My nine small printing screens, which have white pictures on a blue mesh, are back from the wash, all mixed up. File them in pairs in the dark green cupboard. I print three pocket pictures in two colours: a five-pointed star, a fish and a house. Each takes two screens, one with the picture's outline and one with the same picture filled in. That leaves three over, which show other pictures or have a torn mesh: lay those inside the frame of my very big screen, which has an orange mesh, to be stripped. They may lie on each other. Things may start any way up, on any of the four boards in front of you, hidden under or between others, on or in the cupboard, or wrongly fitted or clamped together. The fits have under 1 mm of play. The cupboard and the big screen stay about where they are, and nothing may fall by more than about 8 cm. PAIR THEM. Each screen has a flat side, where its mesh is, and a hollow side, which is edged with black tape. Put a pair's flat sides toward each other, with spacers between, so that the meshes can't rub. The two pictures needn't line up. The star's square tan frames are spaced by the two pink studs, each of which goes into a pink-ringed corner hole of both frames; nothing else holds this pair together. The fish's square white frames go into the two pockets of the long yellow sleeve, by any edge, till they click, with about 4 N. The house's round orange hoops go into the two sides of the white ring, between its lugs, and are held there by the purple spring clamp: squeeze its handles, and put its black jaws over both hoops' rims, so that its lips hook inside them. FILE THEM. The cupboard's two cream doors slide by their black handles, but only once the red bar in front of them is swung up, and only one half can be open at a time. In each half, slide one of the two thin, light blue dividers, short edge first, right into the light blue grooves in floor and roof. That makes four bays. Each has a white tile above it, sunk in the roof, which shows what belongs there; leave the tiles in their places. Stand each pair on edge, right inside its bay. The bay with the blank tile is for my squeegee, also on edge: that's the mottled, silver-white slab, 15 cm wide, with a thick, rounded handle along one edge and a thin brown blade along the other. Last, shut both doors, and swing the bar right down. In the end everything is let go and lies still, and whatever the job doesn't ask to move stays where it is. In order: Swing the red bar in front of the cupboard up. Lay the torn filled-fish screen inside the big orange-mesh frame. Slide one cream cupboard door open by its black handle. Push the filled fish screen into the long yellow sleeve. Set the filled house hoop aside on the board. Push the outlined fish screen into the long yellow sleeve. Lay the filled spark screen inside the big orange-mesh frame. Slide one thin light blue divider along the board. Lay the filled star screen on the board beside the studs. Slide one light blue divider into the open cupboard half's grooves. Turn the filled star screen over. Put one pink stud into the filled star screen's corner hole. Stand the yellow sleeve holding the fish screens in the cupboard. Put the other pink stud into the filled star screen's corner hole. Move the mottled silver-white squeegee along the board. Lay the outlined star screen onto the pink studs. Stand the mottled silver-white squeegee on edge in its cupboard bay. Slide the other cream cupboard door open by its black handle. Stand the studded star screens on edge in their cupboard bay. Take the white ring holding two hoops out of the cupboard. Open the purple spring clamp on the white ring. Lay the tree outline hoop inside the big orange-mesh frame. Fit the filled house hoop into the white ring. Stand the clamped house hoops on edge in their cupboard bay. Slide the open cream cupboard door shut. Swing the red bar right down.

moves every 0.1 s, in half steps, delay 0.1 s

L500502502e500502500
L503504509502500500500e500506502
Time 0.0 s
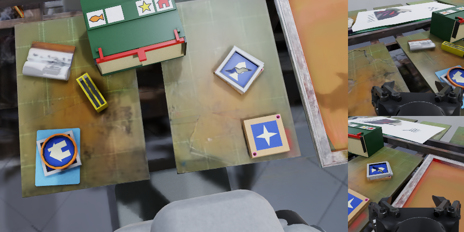C577 R632740324448559562576499565090e634718195 L354742269522558579596503472089e397712151

L505508519504498499500e499512504
L510514530507498497500e499518508
L514518539509500497500e498524510
L519520547511500496500e500528514
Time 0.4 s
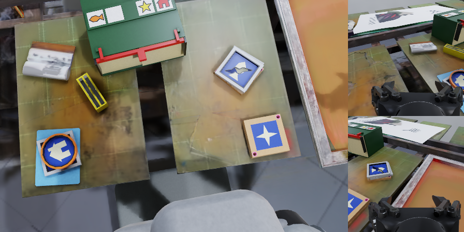C577 R632740324448559562576499565090e634718195 L355744275521554582596503473089e397716153

L524520556513498494500e500534516
L528520567515498494500e499538520
L535520576515498494500e498542524
L542516583515498492500e497544530
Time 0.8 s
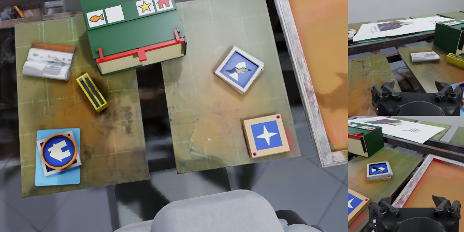C577 R632740324448559562576499565090e634718195 L358747287521545587597502475089e396722156

L550510593520498491500e497546534
L557506600520498491500e496548540
L565502605520500489500e495548546
L574492609520500489500e494546552
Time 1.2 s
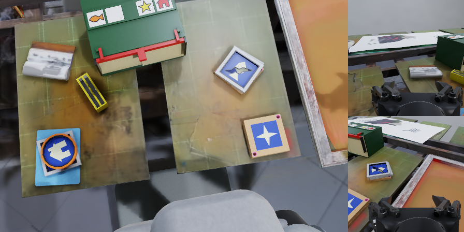C577 R632740324448559562576499565090e634718195 L368749306521532592598499478089e396731163

L582486612520498487500e493546556
L594474614520500487500e492544562
L600468613520502487500e490540567
L606458610520502487500e489536573
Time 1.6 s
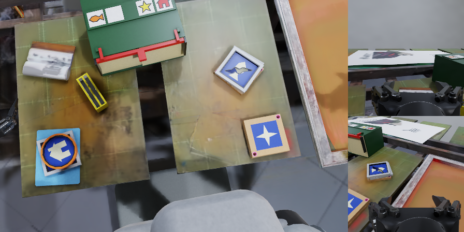C577 R632740324448559562576499565090e634718195 L386744332521514597598493480089e394741177

L613454605517502484500e490532577
L622446598517504484500e489526581
L628442591514504486500e487520583
L631442579512504488500e487514585
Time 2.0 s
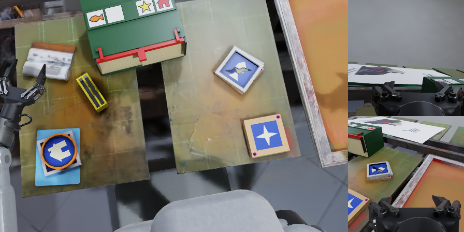C577 R632740324448559562576499565090e634718195 L405736351522502598597485479089e392746191

L635438570510506489500e486506587
L636440560508506489500e486498589
L634442547507506491500e486492587
L632452535503506494500e487486585
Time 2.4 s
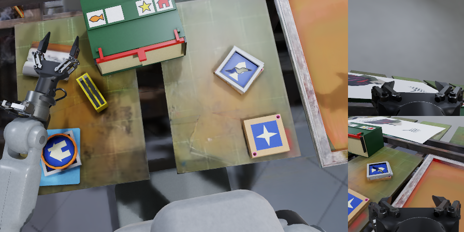C577 R632740324448559562576499565090e634718195 L434722366523493597594478476089e389746211

L626458526501506496500e487478585
L621462517e487470583
L612474507498504502500e488466579
L605484500495502503500e488460575
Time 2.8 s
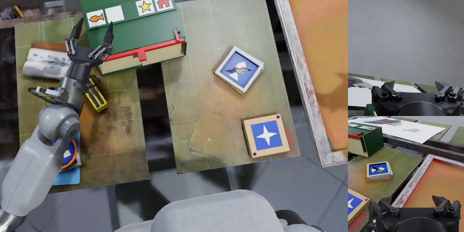C577 R632740324448559562576499565090e634718195 L455716370524493597594476475089e386742225

L594490494495502505500e489456571
L583502489493502507500e490452565
L567508484493498509500e489448559
L556514480492498511500e492448553
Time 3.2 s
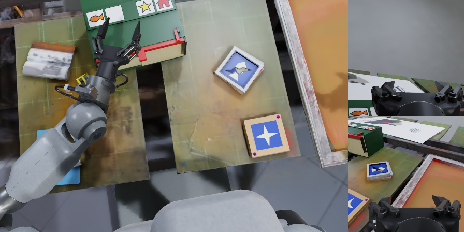C577 R632740324448559562576499565090e634718195 L473716369523500597595479478089e384732240

L544518478492498513500e493448545
L527522480492494515500e494446542
L519522481494494515500e494446538
L511522479494494513500e493450529
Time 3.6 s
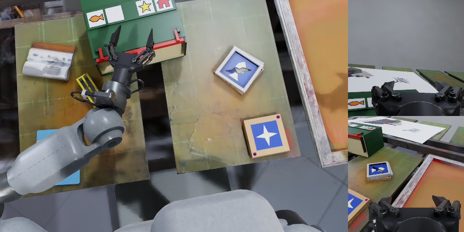C577 R632740324448559562576499565090e634718195 L478720366519507598597486482089e382722249

L501524480494494513500e494452525
L495522481494494513500e495456521
L488520484494492513500e497460518
L486518486496492512500e498464514
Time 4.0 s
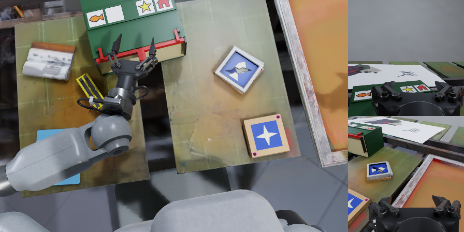C577 R632740324448559562576499565090e634718195 L476726362511514598599495490089e382712254

L490514488496494510500e498470512
L489512490497496508500e499476508
L493506493499498506500e497482504
L495506495e498490502
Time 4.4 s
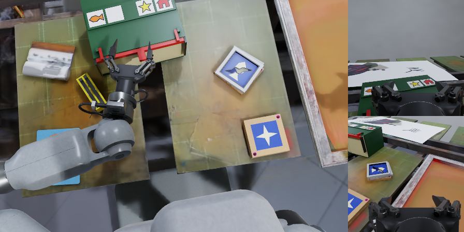C577 R632740324448559562576499565090e634718195 L474728361507516598600500493089e381708256

L496502497e500496500
hold
hold
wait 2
R482508511498498500460 L502518486500500500460
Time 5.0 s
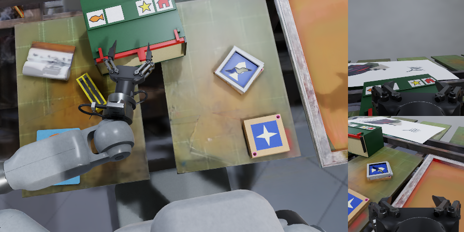C577 R632740324448559562576499565090e634718196 L474729360507516598600501493089e381707256

R464516523498496498460 L504538474500500500460
R431526540496492497460e518470515 L509572453498500502460
R409534553494490497468e524460526 L511590441498500502460
R392548554491486495479 L516598438496500499460
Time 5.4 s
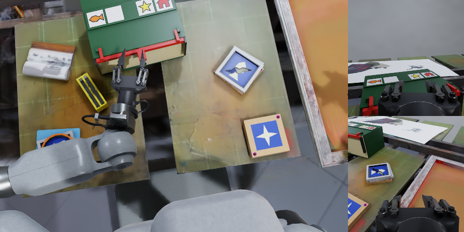C577 R622744332447560559574499567038e637715200 L475739352506515599600502494036e381711254

R386548559493484495490 L513590441496500499471
R383546563495484495500 L511566455496502499487
R383544565495484495500e533462586 L507546469
R383542565493484495500e531450598 L502520486
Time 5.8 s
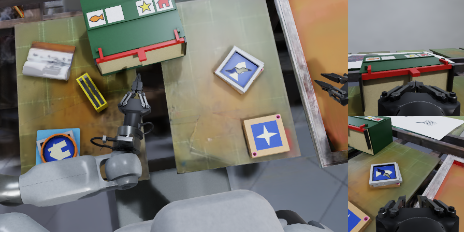C577 R600753345444564553568499573028e642710213 L477752344506516598600501493003e382718252

R383550561491484495500 L501512496e502518490
R383550561493484495500 L500502500e502518490
R387546563493486495500
R400540555493486493500
